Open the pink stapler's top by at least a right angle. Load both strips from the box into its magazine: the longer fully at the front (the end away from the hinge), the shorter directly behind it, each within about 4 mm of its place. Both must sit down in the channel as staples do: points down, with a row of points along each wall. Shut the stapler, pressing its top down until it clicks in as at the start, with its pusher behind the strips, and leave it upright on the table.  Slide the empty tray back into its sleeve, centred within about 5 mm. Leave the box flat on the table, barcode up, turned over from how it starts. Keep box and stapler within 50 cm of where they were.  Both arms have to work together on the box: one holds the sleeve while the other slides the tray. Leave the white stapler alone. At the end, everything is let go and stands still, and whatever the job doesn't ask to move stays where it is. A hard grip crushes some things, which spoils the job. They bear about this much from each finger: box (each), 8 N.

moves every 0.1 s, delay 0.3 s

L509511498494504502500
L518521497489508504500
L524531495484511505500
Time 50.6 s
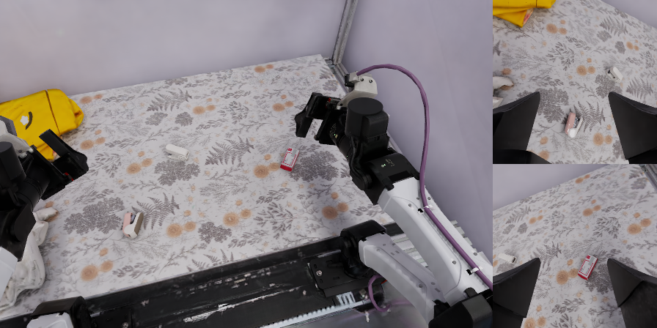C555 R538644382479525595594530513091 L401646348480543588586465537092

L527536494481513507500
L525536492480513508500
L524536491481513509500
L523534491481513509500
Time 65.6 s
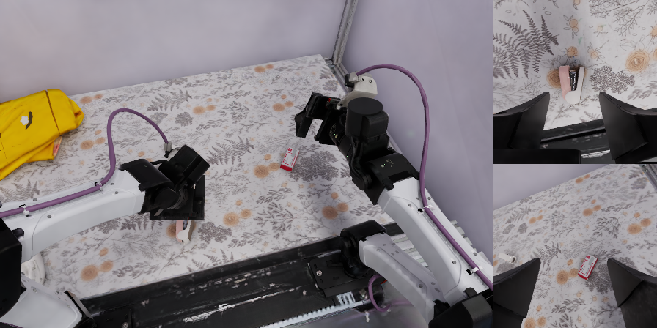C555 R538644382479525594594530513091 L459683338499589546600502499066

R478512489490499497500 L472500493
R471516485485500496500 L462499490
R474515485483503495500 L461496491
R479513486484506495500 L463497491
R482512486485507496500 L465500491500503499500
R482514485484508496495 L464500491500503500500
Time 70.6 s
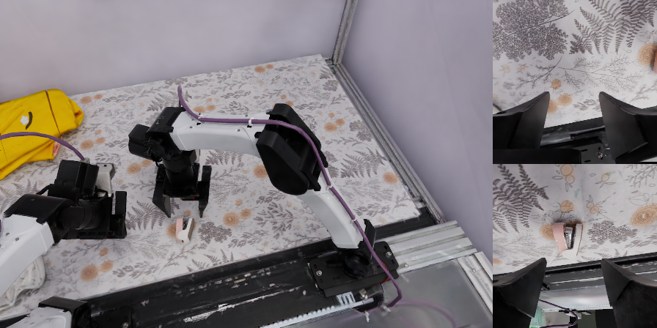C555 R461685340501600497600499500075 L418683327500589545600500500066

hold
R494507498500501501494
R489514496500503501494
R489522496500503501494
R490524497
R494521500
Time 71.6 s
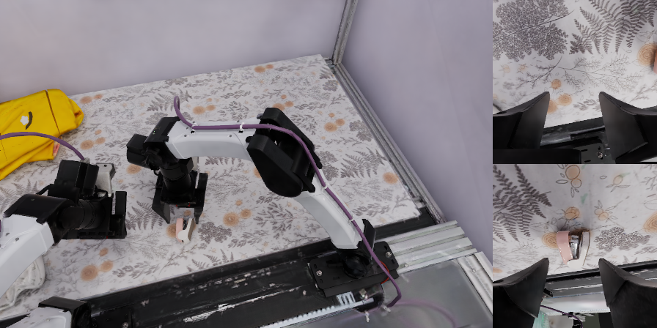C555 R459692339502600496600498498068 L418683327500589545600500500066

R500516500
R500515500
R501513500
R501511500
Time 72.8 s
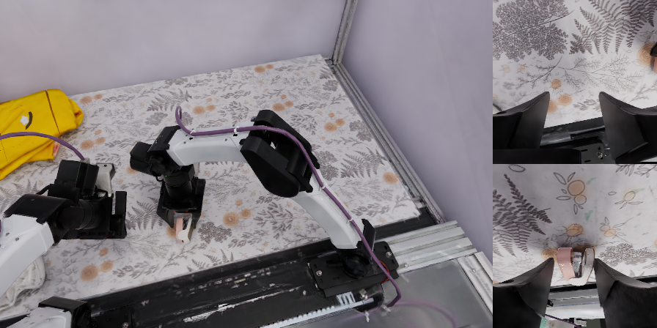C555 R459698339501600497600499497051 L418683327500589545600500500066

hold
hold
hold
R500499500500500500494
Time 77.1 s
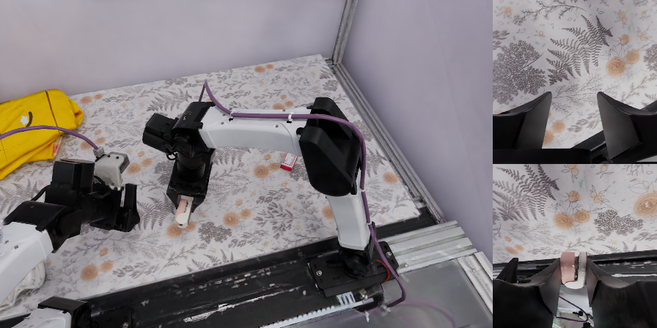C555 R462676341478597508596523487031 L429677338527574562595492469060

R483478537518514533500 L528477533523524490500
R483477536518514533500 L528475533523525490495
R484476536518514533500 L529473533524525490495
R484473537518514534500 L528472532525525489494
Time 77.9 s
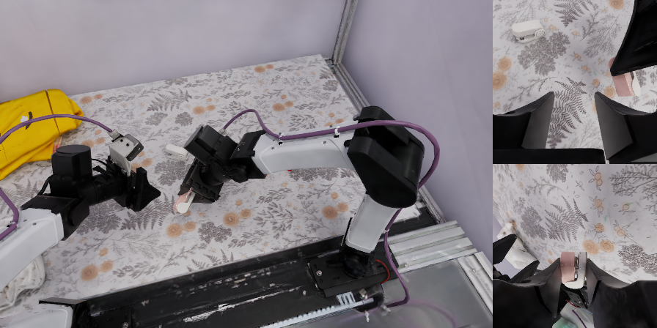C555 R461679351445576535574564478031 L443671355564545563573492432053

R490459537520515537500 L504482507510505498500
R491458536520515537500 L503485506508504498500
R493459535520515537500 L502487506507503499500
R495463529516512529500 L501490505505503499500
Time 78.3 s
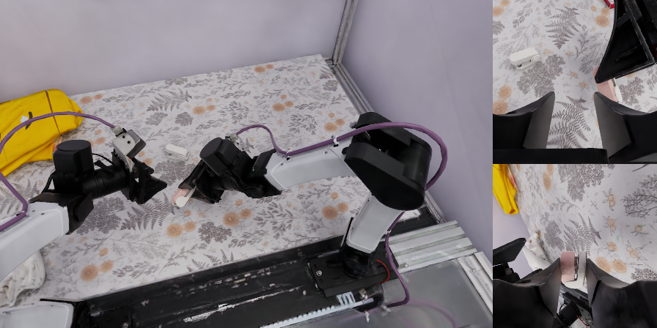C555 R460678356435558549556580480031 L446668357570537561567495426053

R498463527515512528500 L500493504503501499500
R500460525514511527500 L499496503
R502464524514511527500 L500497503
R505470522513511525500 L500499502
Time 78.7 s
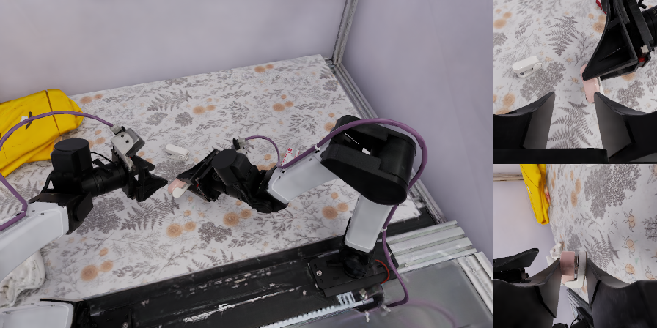C555 R457677361430538560537592485031 L447666358572533561565498424053

R507468521513511525500
R508465521514511526500
R509464517512510523500
R510465513510508519500
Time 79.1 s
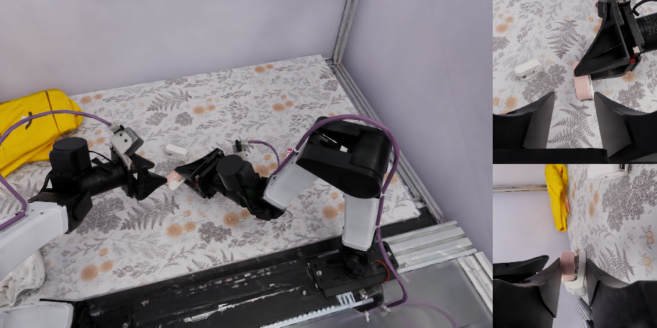C555 R456676366430523567523597490031 L447665359573532561564499424053

R511466510508506515500
R510469507507504513500
R510476506505504510500
R510479506505504509500
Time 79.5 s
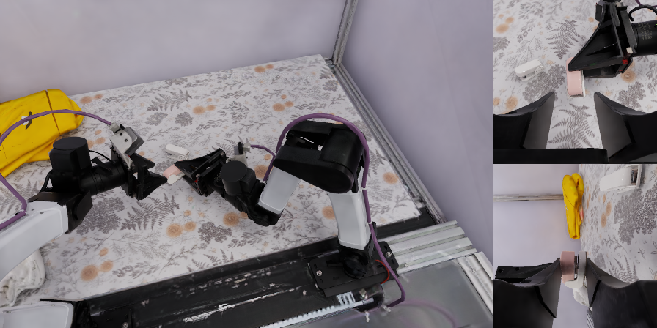C555 R455673369431511572511599495031 L447665359573532561564499424053

R509482506504503507500
R506483505504502507500
R503485503503501506500
R501488500502500504500
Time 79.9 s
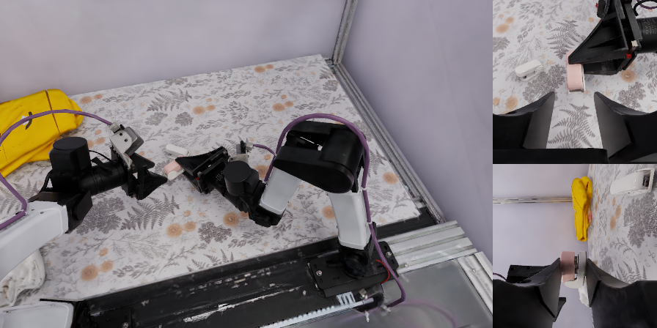C555 R457670369432507573507600497031 L447665359573532561564499424053

R500493499
R499497499
R499498499
R499498499
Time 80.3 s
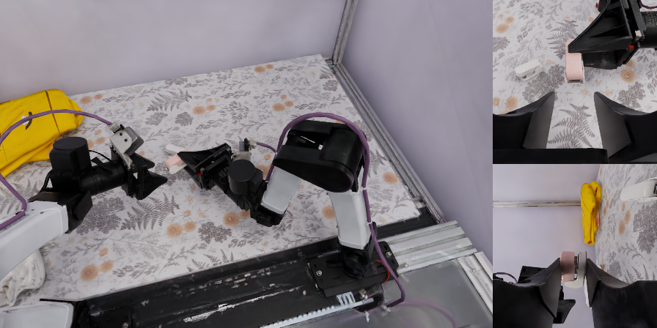C555 R458667371433502574502600499031 L447665359573532561564499424053

R499498499
R499498499
R499498499
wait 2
R499503499
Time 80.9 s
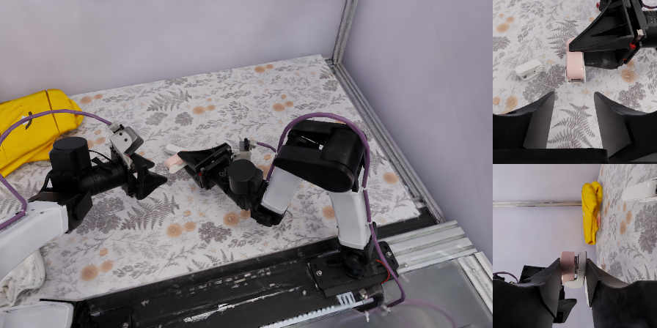C555 R458666371433501574501600499031 L447665359572532561565499424053

R499503499
R499503499
R500502500
R500502500
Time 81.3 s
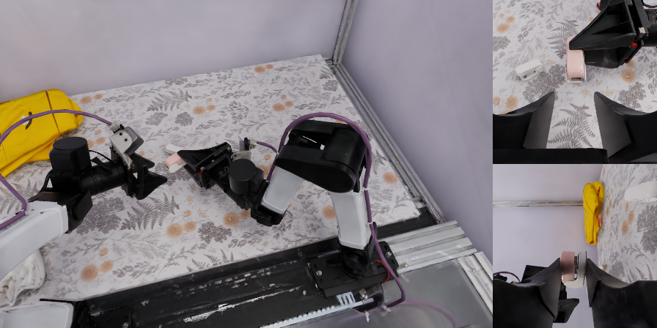C555 R458666371433501574501600499031 L447665359572532561565499424053

hold
hold
hold
L505501504
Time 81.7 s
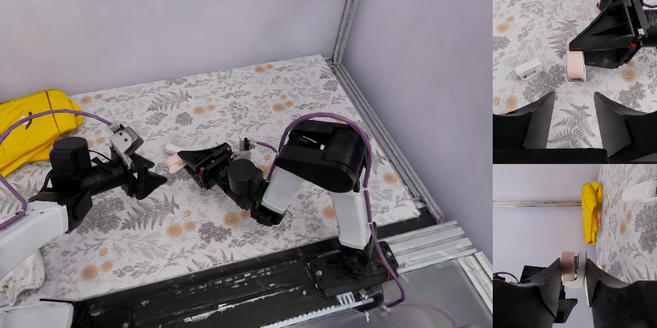C555 R458667371433502574502600499031 L447665359572532561565498424053

L509502507
L510502509500499500500
L511499509
L509495510503498500500
L508494511504498500500
L508494510504498500500
L507495509504498500500
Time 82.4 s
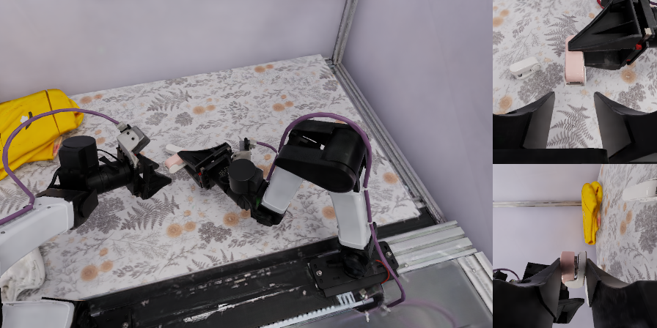C555 R458667371433502574502600499031 L449668360572535560566496425053

L507495508504499499500
L507494509504499499500
L505493508504499499492
L504492506504499499492
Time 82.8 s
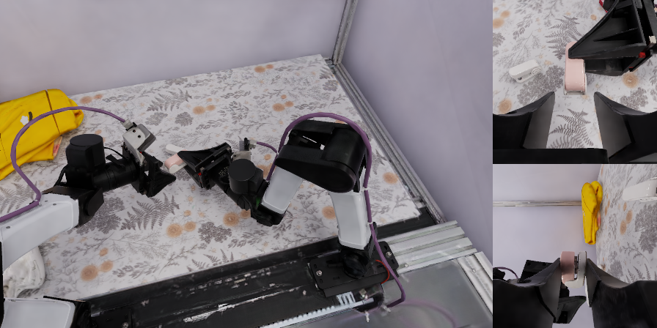C555 R458667370433502574502600499031 L451668362570536561567496426053

L502492505504500499490
L502492504504500500495
L502493503504500500500
L502493503504500500500
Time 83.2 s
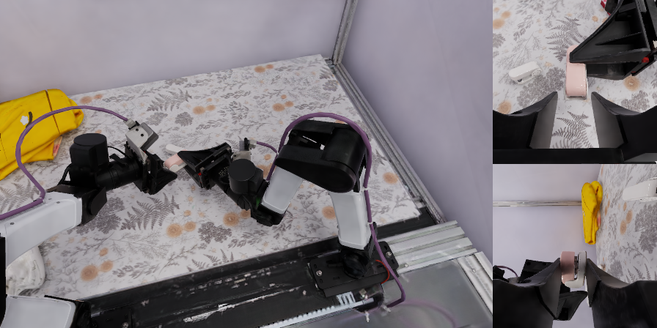C555 R458667370433502574502600499031 L452669363570536562567496426044

L502494502504501500500
L502495502
L501497501502501500492
L501498500501500500492
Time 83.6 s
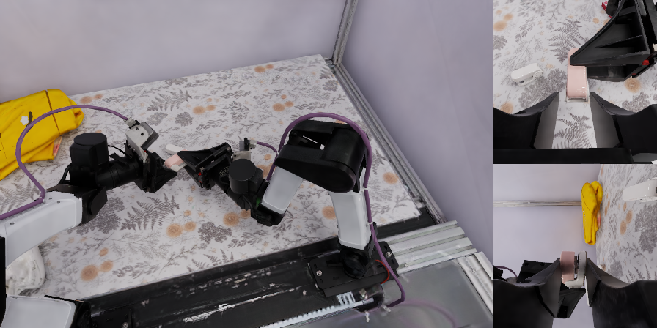C555 R458667371433502574502600499031 L452668364570534563568498426041

L501499499500500500484
L499500500500500500484
L498500501500499500487
R499500498 L498500500500500500490
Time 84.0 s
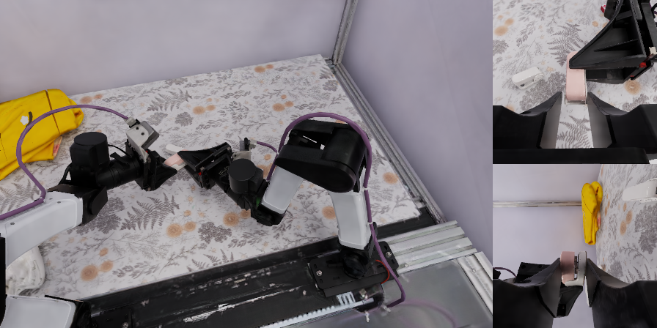C555 R458667371433502574502600499031 L453667364571533563567498426031

L499500500500500500492
L499499500500500500492
hold
hold
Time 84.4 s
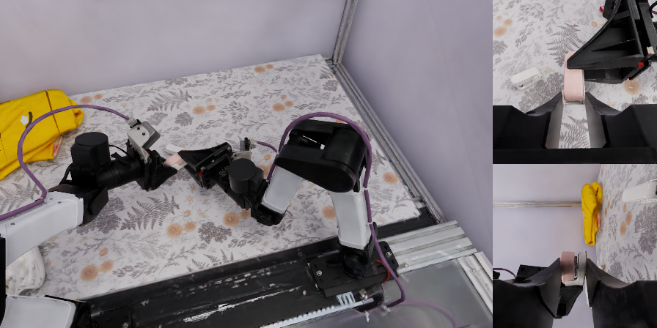C555 R458667371433502575502600499031 L453667364571533562567498425028

hold
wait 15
R500501500500500500518
R500501500500500500518
R500500500500500500514
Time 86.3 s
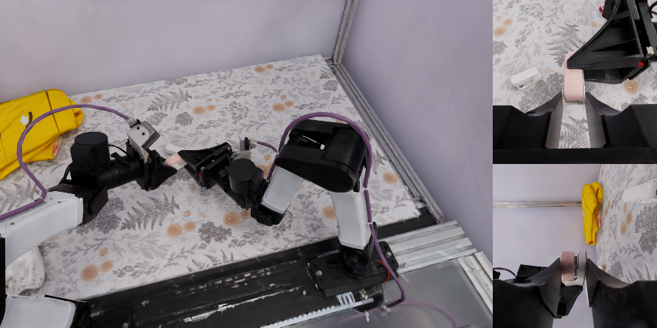C555 R458666371433502574502600499031 L453667364571533562566498425028

R500504501 L501498501
R500504501 L502498501
R500504501 L502498501
R500504500 L502498501
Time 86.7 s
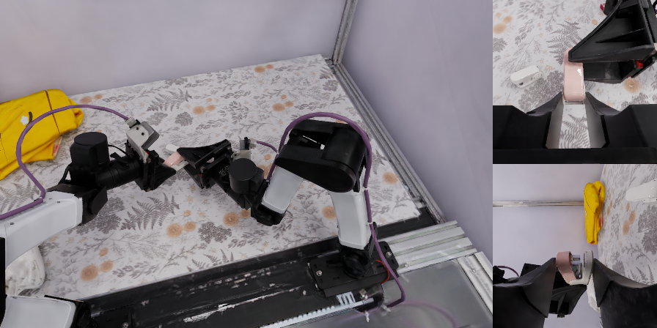C555 R458666371433501574501600500048 L452667364570534562567497426028

R500503500500500499515 L502498501
R500504501500501499515 L502498501
R500503501500501499511 L502498500
R500503501 L501499500
hold
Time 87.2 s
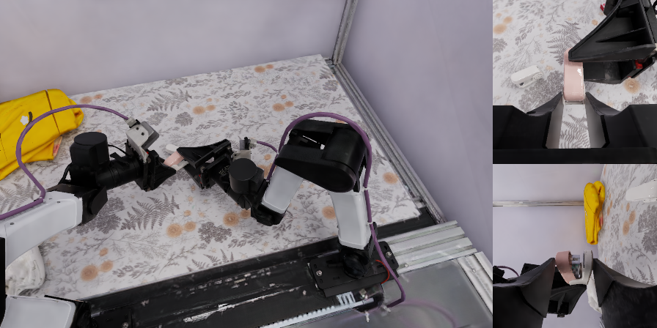C555 R458666371433501574501600500061 L452667364570534562567498426028

hold
R503499502500498500500
R505499503500496500500
R510499506500492500500
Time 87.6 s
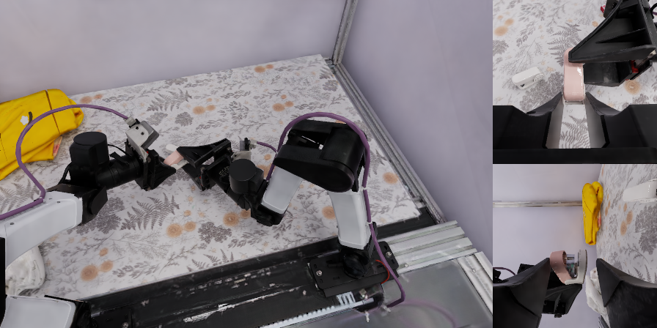C555 R458667371433502575502600499062 L453667364570533563567498426028

R513498508500489500500
R515496508500488500500
R514496506500489500500
R510495502500487500494
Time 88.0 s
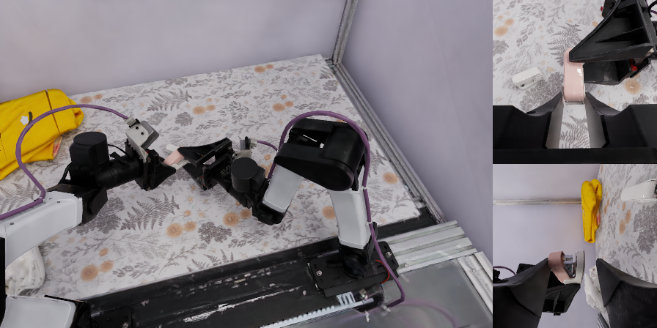C555 R459667372430502571502600499062 L452667364570533563567498426028

R508495500500485501494
R505492498501482502492
R503491495501484502500
R499491493501480502488
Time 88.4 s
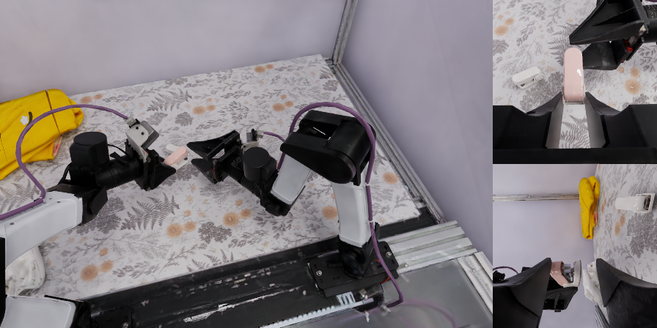C555 R464669376425504566503600498058 L452667364570533563567498426028

R495491491501476502488
R494490493502472502488
R493490495502470503488
R492493492502469502488
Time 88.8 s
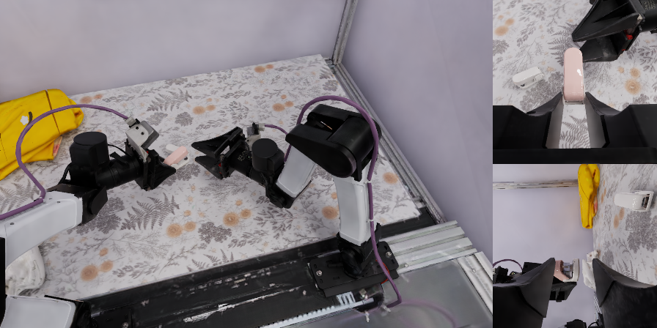C555 R466669376416505555503600497045 L452667364570533563567498426028

R493496489501469501488
R495495488501476501488
R497495489501483501488
R499495491501489501488
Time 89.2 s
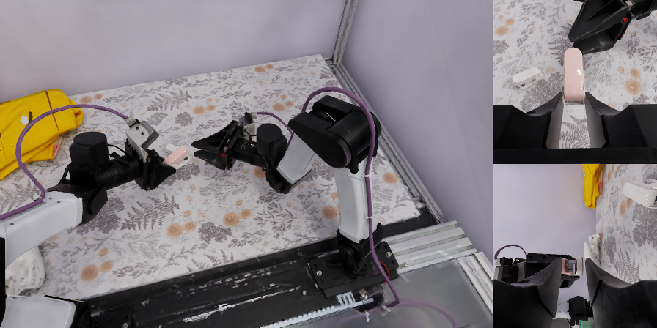C555 R464668378406503534502600498030 L452667364570533563567498426028

R500495495501493501489
R500495499501496501491
R500494501501497501493
R500494502501498501495
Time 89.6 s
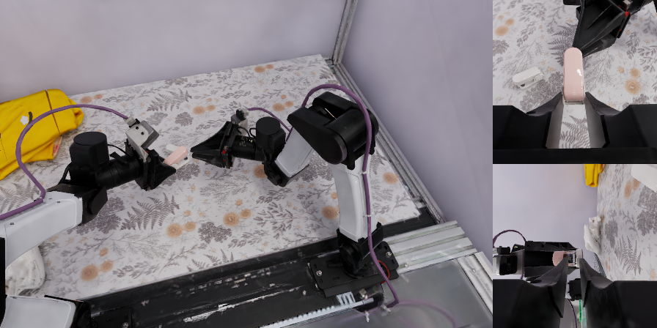C555 R463668374402503522502600497013 L452667364570533563567498426028

R500496502501499501495
R500498501
hold
hold
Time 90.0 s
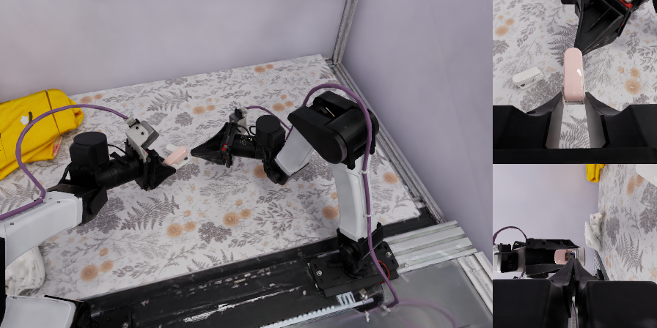C555 R463666375402502519501600498000 L452667364570533563567498426028

R496499499500501500504
R493498498
R493498498
R492499496
R491499495
R491499494
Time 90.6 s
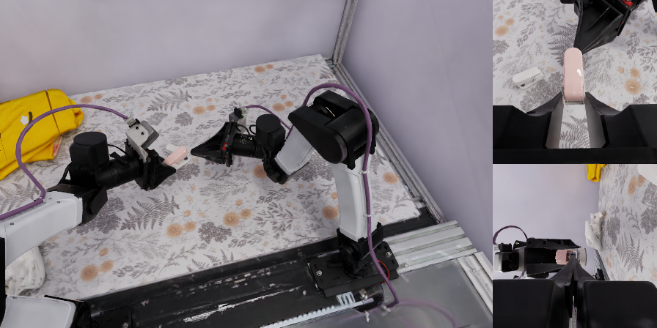C555 R463666375402502519501600498000 L452667364570533563567498426028

R490499494
R490499495
R492499496
R493499497
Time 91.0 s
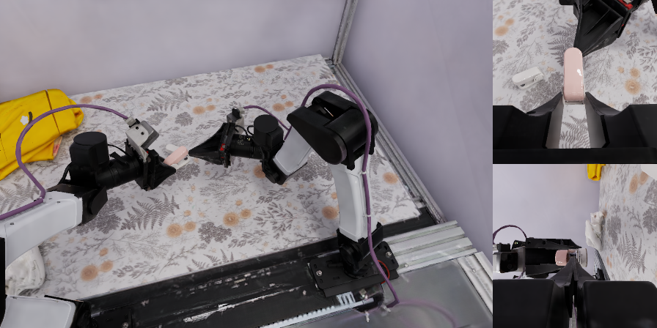C555 R462666373402502519501600498000 L452667364570533563567498426028

R495499499
R495499499
R496499498
R496499498
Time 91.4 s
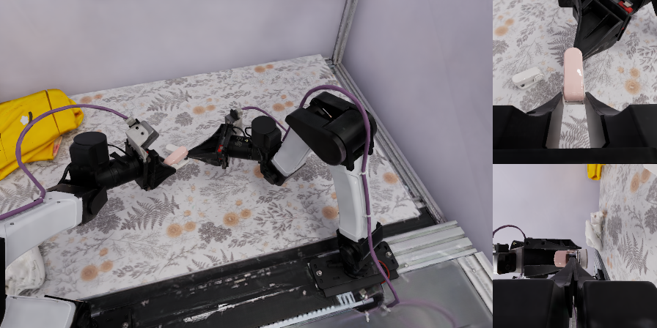C555 R461666373402502519501600498000 L452667364570533563567498426028

R496499498
R497499497
R498499496
R498499496
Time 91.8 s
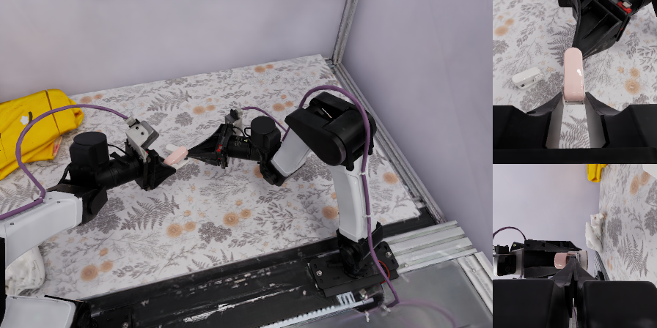C555 R460666373402502521501600498000 L452667364570533563567498426028

R499499496
R499499496
R499499496
R499499496
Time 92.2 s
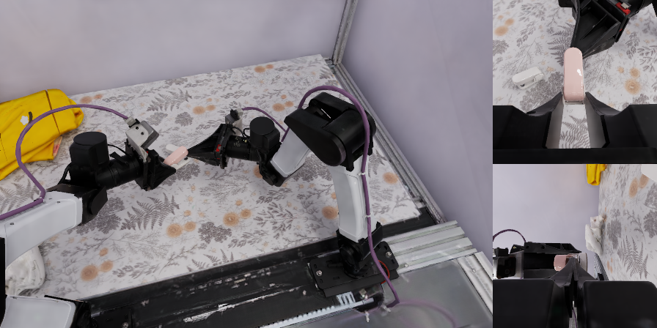C555 R460666374402502522502600498000 L452667364570534563567498426028

R499499496
R499499496
R499499497
R499499497
R499499497
R499499497
R499499497
R500499497
R500494498501496500500
R501490498501493500500
R498484497501489500500
R497477494501485501500
R494472491502482502500
R492467487503480503500 L503501500
R489466482503478504500 L504503499
R486465477504476504500 L505505499
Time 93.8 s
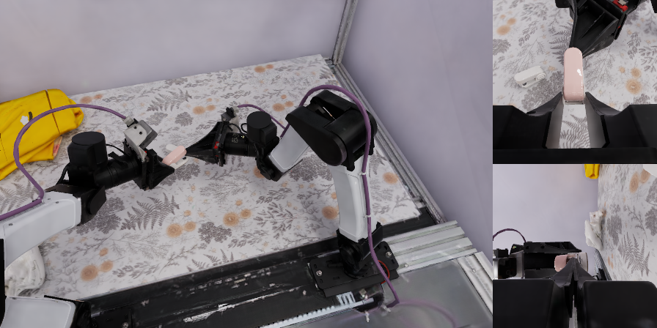C555 R458665374401505514504600495000 L451666364570533564568499427028

R483466472504475505500 L506506498
R480470465504473505500 L508507497498503500490
R486485478501482502500 L505508498497502500490
R493499496498491498500 L500508500
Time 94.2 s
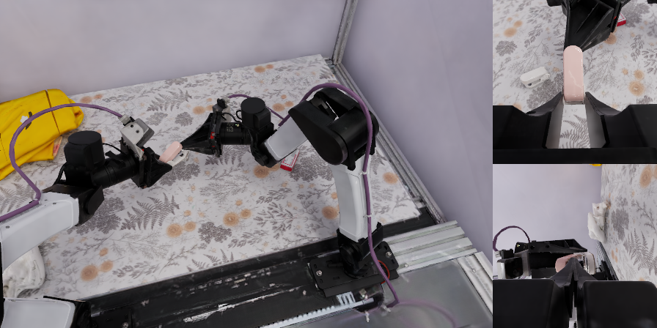C555 R453658371400503496503600498000 L451665365569532565568500427028

R495508504496496497500 L497507501
R497513512495500496500 L497503501
R496515513495502496500
R496514514495504496500
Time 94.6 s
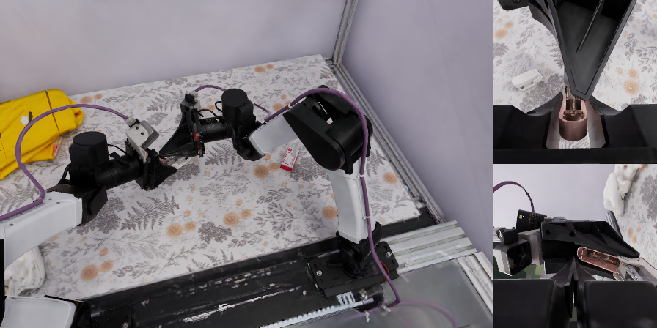C555 R448650360404498474497600503000 L453666364571533562566498425028

R495512514496505496500
R494512513496505496500
R493513512496505496500
R494514513496505497500
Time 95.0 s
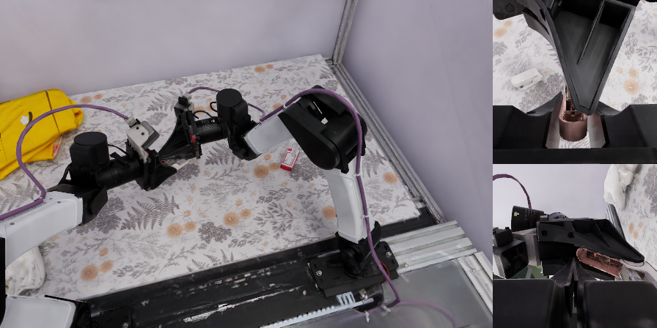C555 R447651358405499470498600502000 L453667364571533562566498425028

R496514514496506497500
R498514515496506497500
R499512515497506497500
R499512515497506497500 L499499502
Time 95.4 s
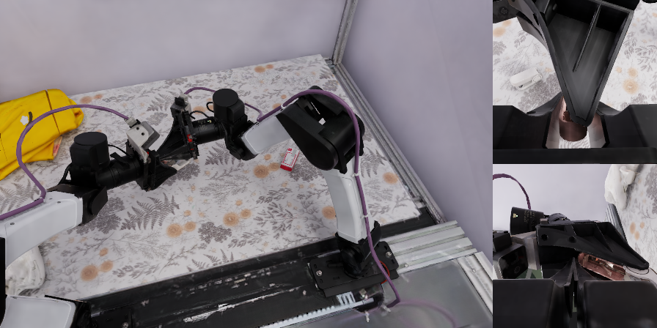C555 R445652358405499469499600502000 L453667363571533562566498425028

R499512515497506497500 L499499502
R500511515497506497500 L499499502
R500509513497505497500 L500498501
R500508511498505498500 L501497501
R500507509498504498500 L501496501
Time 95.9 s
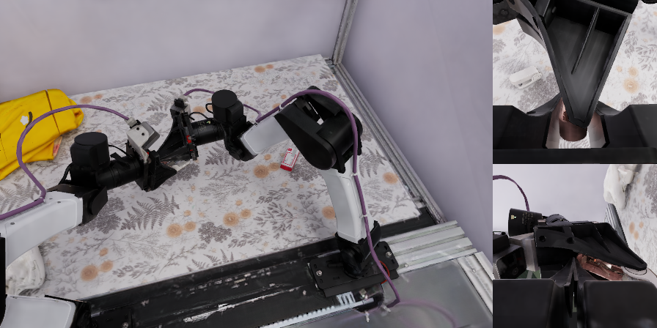C555 R445653358405500469499600501000 L453668364571534562567497426028

R500506509498504498500 L502495500
R501506508499504498500 L502495500
R501505508499503499500 L503494500
R501505506499503499500 L503494500
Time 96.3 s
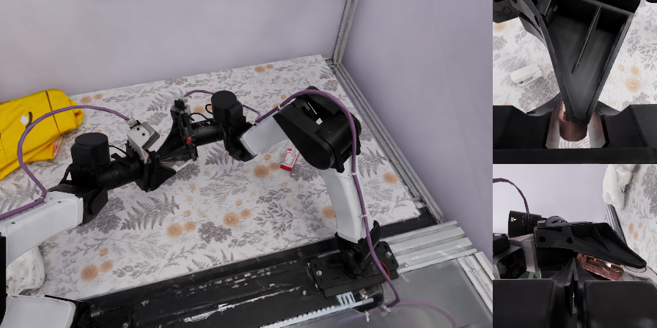C555 R444653358405500470500600500000 L452668364570535563568497426028

R501503501 L503495500
R501495495 L502498499
R501494493502498501500 L502498499
R501494493502498501500 L502498499
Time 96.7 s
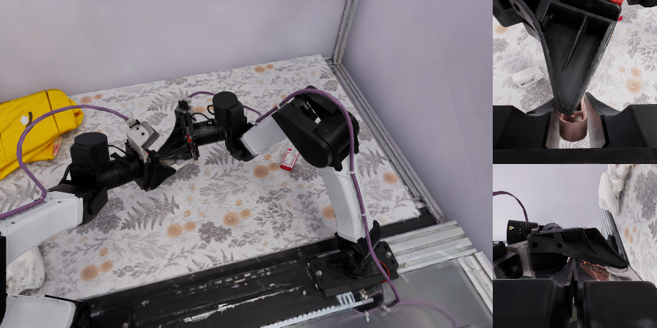C555 R444656362403502474502600497000 L452667364570534563568498426028

R501494494502498501500 L502498499
R501494495 L502498499
R502494496 L501498499
R501495496 L501498499
R501495497 L501498500
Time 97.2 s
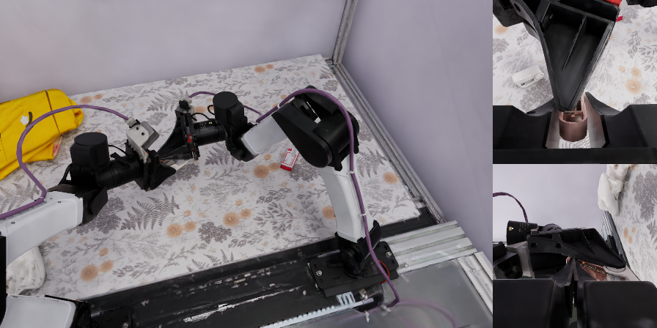C555 R444656362403502474502600498000 L452667364570534563567498426028

R501495497
R500495497
R500495498
R500497498
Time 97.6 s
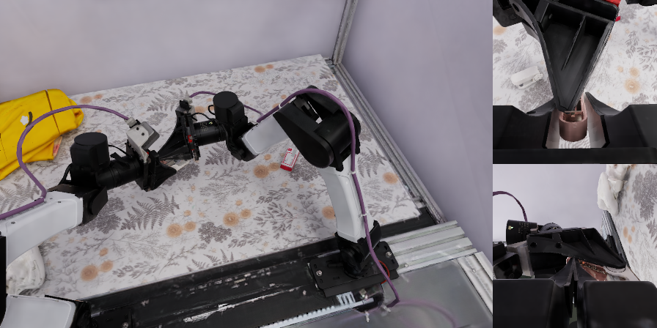C555 R445656362403502474503600498000 L453667364571534562567498425028

R500497499
R500498499
R500498499
R514495503500502501500
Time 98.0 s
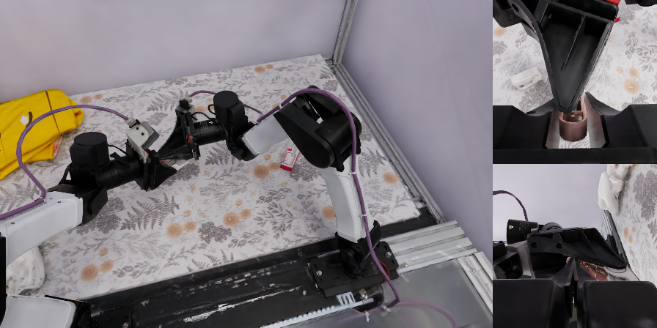C555 R445655362403502474502600498000 L453667364571533562566498425028

R528492507500504501500
R536490510500506501500
R542487516501507502500 L498502500
R544488519501508502500 L498502500
R541492517500508501500 L498502500
R542494516500509500524 L506509493500502501490
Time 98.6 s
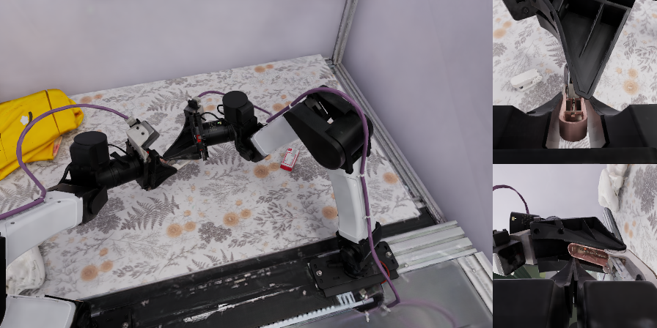C555 R453653362402502478502600498000 L453666364572532562566498425028

R543494515500510500524 L514516487499506501490
R540495513500510500520 L516520484499508501490
R541496514500511500528 L521528478499511501490
R542498514499512500526 L523534475498513501490
